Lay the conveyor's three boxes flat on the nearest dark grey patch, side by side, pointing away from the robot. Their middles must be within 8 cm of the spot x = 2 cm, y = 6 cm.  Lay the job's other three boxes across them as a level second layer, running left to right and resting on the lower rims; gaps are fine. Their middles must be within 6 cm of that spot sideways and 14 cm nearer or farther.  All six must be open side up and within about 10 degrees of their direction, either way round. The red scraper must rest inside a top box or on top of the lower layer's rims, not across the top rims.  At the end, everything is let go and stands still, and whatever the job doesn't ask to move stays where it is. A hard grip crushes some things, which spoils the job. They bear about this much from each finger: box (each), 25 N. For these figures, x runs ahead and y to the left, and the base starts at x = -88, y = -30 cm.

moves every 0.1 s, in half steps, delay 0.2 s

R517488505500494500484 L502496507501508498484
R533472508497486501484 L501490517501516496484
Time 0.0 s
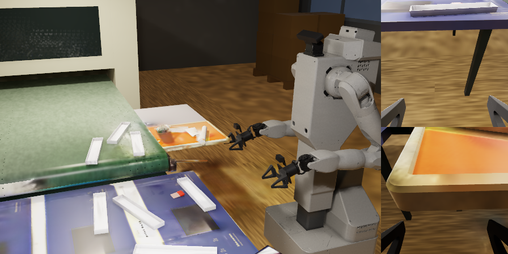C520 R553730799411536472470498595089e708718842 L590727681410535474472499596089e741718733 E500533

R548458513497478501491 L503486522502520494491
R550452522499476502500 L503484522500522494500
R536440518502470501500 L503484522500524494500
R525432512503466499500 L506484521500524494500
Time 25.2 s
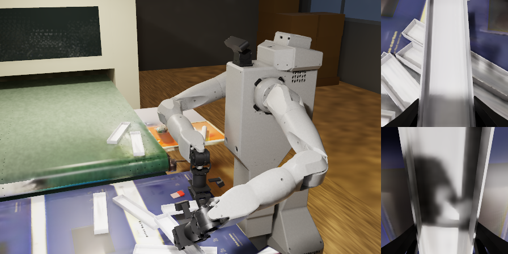C520 R509723615498600500530500405055e476658719 L492702531468575559587499548054e598656561 E500533

R507510490 Le504480493
R507508490 L499490496
R507510490498496499500e514524496 L497488495
R506506494e513524498
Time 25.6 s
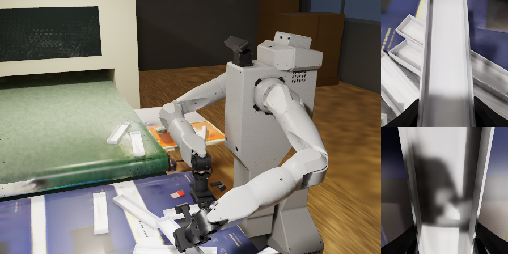C520 R510726615499600501532501405055e478662718 L492702531469575559588499548054e598654560 E500533

R509508499 L503510505
R504502499 L501508504
hold
R501496498
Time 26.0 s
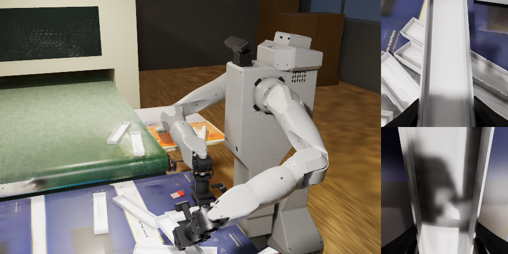C520 R511728615499600500533501406055e480665718 L492702531469575559587499548054e598654560 E500533

hold
hold
hold
hold
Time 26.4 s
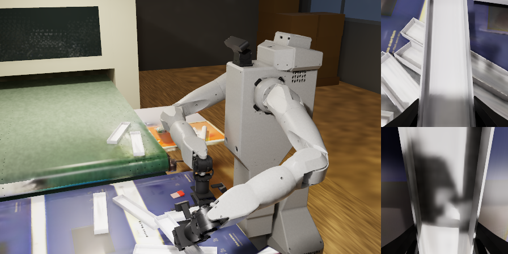C520 R511727614499600500533500406055e480665718 L491702531468574559587499548054e598653560 E500533

hold
R498508506
R496516511
R494516511
R496516507
R499520504e509524505
R501522503e513528504
R505524506
R499516504
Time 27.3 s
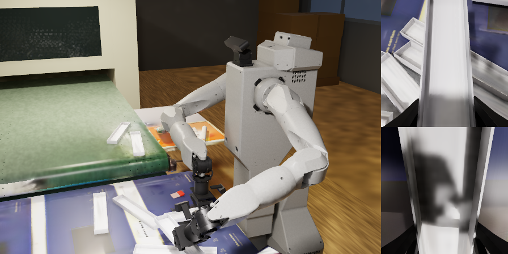C520 R511730615499600499534500406055e480667719 L491702531468574559587499548054e598653560 E500533

R493514502
R494514500
R497510501
R499506502e506512502
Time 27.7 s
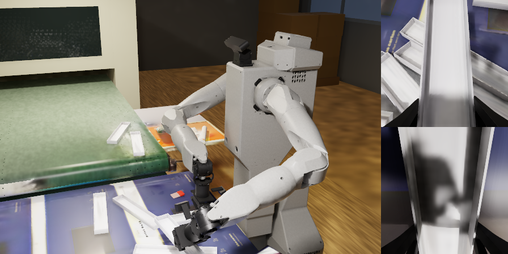C520 R511733615499600500534500406055e482670720 L491702531468574559587499548054e598653560 E500533

R499504502e505512504
R501506503
R499504504
R497502503
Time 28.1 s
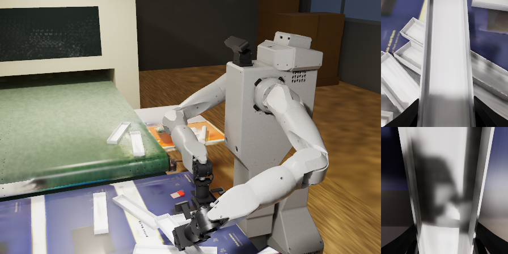C520 R512733615499600500534500406055e482671720 L491702531468574559587499548054e598653560 E500533

R497502503
R497502503
hold
hold
hold
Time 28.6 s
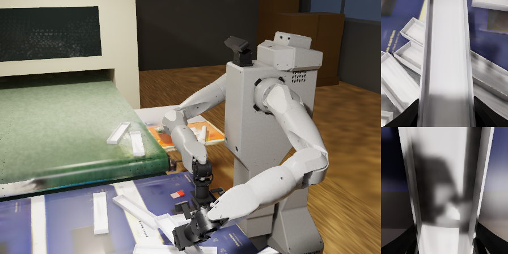C520 R511734616499600500534500406055e482671720 L491702531468574559587499548054e598653560 E500533

hold
R500500500502500501514
R500500500502500501506
hold
hold
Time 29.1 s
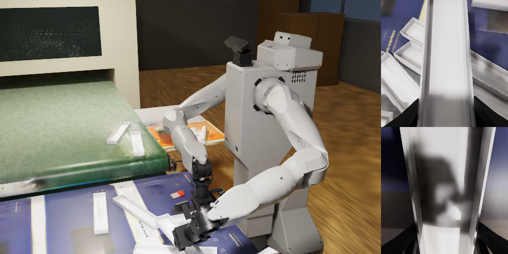C520 R511734616499600501534501406063e482671720 L491702531468574559587499548054e598653560 E500533

hold
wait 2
R500478500
R500458500
R490428512498506499512
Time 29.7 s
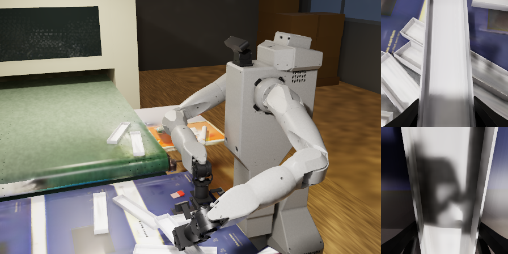C520 R510734616499600501533502406061e481670720 L491702531468574559587499548054e598653560 E500533

R482406524498512499512
R466424546501516498508
R457454556500520500500e453454556
R456468559500522500500e454450559
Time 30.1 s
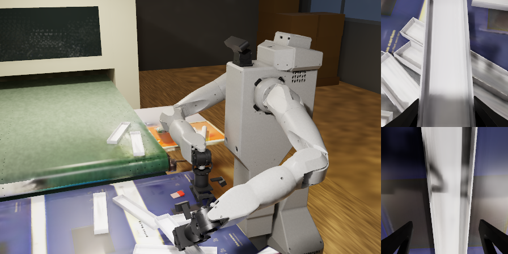C520 R509717619500600500528500404071e477665724 L492702531468574559587499548054e598653560 E500533

R454478565502522501500
R458470560499522497500
R460474561501522498500
R458480564501524498500e468460567
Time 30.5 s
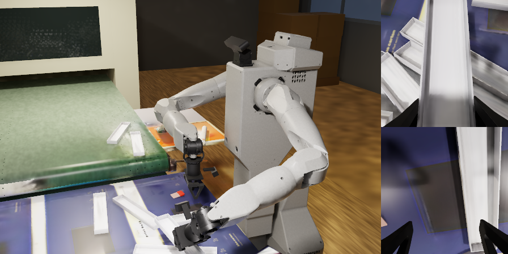C520 R501712630502600500513500401072e470659735 L492702531468574559587499548054e598653560 E500533

R460480565501524498500e467452569
R455472563500522500500
R451470560500522500500
R458476564501524498500
